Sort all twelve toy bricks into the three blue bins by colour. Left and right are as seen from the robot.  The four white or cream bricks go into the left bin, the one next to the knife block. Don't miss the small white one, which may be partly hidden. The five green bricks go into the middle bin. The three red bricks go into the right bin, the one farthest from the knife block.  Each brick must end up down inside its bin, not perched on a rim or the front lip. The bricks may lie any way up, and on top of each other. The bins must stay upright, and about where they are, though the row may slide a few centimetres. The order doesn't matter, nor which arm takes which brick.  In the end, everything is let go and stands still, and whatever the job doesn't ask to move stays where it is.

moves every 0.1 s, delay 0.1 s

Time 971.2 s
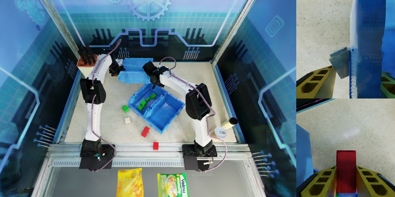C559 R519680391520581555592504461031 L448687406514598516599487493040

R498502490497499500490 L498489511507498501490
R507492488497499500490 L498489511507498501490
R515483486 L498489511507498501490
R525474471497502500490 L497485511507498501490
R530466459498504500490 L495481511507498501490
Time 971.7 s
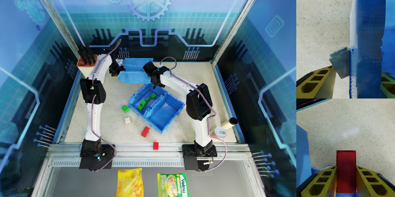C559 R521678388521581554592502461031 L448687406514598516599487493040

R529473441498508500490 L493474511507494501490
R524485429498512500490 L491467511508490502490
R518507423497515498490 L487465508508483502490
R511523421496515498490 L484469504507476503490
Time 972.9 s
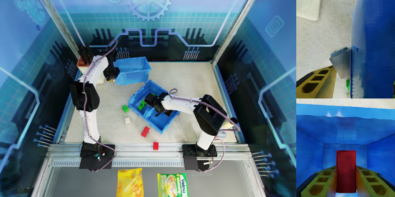C559 R534700347537583541576498435031 L440678390494598517593500536039

R497522498 L486514521518464505490
R498518497 L491509523520465501490
R500515495 L496504527523466500490
R502513494499499497490 L498503528524466499490
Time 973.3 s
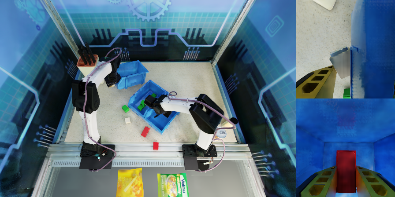C559 R532703348536583542575501434031 L436688387479597514583510555039

R503511494499499496490 L499505528523466499490
R503511493499499496490 L498508527522465500490
R503510493498499496490 L497511527521465500490
R504510493498499496490 L497516525519465501490
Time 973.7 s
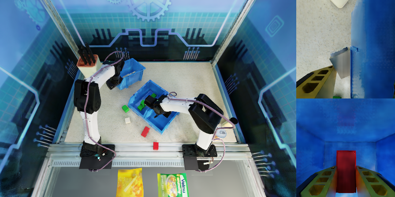C559 R532704348535583543576502435031 L436692388470594518566506575039

R504508495498499496490 L496519522516469500490
R503504497 L496516521515473500490
L497510522515480499490
L497506523515484499490
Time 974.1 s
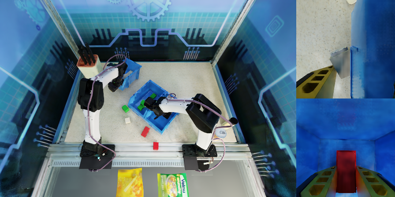C559 R533706347537583542576498435031 L436698388465592514551506586039

L497505522514488499490
L497506521513489499490
L498505521512490499490
L498503520511490499490
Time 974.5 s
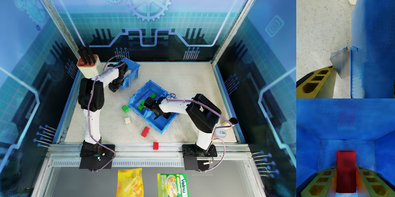C559 R533706347537583542576498435031 L436699389464592516549504587039

L497502520511491499490
L497502520511491499490
L497502520511491499490
L497502520511491499490
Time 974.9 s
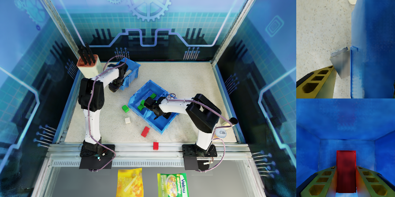C559 R533706347537583542576498435031 L436700389464592516548503588039

L497501518510492499490
L498499515508493499490
L499497511506495499490
L500495508505497499490
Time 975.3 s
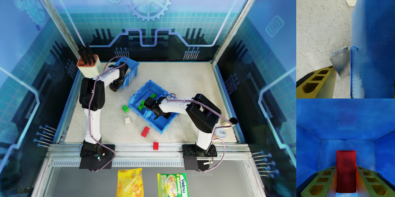C559 R533706347537583542576498435031 L436702391463591519543499590039

L501494507504499499490
L500494505
L500495503
L500495502
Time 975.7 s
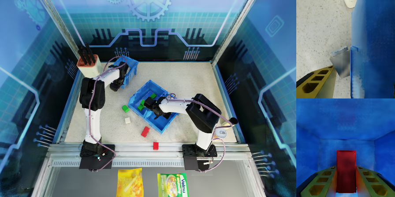C559 R533706347538583542576498435031 L436702393463591521542496591039

L500495502
L500495501
L500496501
L499496500
L500497500
L500497500
L499497500
L499497500
L500497500
L500497500
L500497500
L500497500
L500497500
R500500500500500500514 L500498498
R500500500500500500513 L501499496501499499490
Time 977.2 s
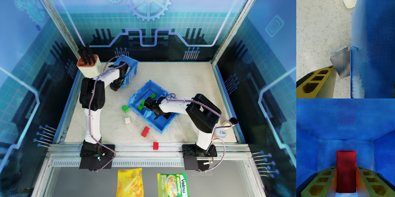C559 R533706347538583542576498435031 L436701393463590521542495591039

R500486500500500500511 L502502492501499498490
R500473500 L503506488501498497490
R498450501 L503514484500498497490
R496430502502500503500 L505519483500498496490
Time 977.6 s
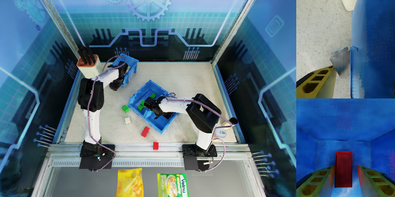C559 R534704346540582540576495435043 L436699392464590524542493591039

R487416505503500503506 L506522486500497495490
R481413505502500502506 L508523489501497494490
R468440506495501506507 L509520493502497494490
R458468508488502510500 L508519494502497494490
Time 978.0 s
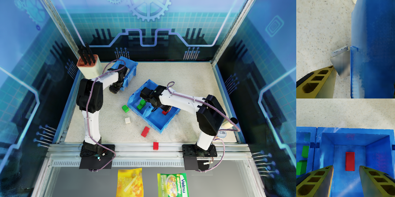C559 R526680350535583544577502436049 L435704389465591523541493591039

R464500504482502509500 L508515495501497494490
R468514500480502510500 L508514496501498494490
R481512495484501508500 L507512495500498495490
R488506497490501506500 L505513493500498496490
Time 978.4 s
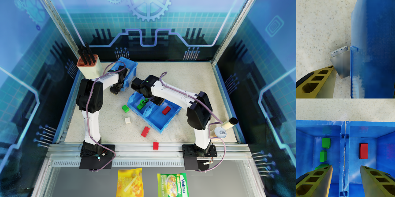C559 R512677353527590533576501435051 L436706390467591525539489591039

R495503497494501504500 L504512493499498497490
R498502499495501503500 L504511492499498497490
R498501500496501503500 L504510493499498497490
R498500500497501503500 L504510493499498497490
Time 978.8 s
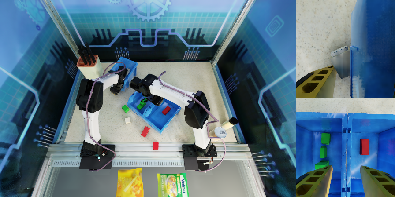C559 R511677353527592530576499435051 L436707390467591525539489591039

R498500501498501503500 L504510492498498497490
R498500501498501503500 L504508493498499497490
R499500502498501503500 L504505496
L502504497
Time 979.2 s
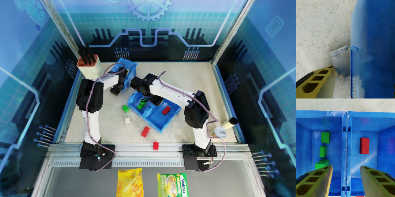C559 R511677352525592529576499435051 L437708388469592524537488592039

L501502497
L501501497
L500501498
L500501498
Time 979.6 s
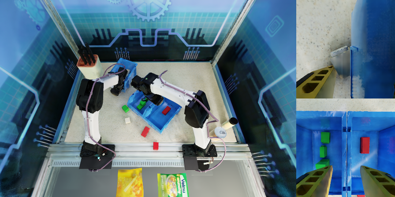C559 R511678353524593527575500434051 L437709388470592524537487592039

L500501498
L500501498
L500501498
L499501498
L499501498
L499501498
L500501498
L499501498
R496500497503500498500 L499501498499500501514
R493501494505500496500 L499501498499500501513
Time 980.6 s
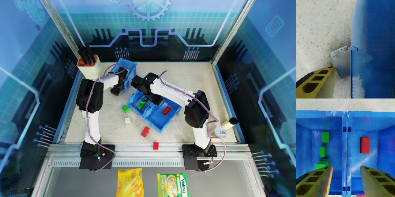C559 R511678353524593527576499434051 L437709388470592524537487592040

R491504490509501492500 L500500499499500501510
R488505486513501489500 L499502499
R490510487516502487500 L499500499
R494514489517503486500 L499496500
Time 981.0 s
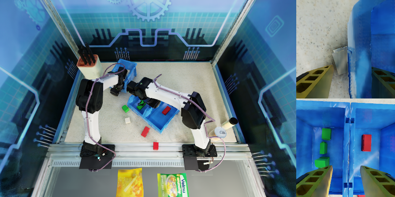C559 R506680349529590533577499436051 L437708389470592525537487592051

R502515495518504486500 L500491501
R507515499518504485500 L500486502
R511512501516504487500 L501484504
R510509502514503489500 L500485503
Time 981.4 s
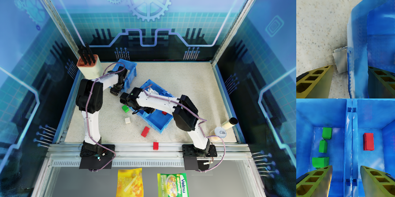C559 R503686347540580546576499435051 L438706389470592525537487592051

R510505501510502492500 L500488501
R509503500507501494500 L499490500
R508502499505501495500 L500491501
R507502498504500495500 L500492502
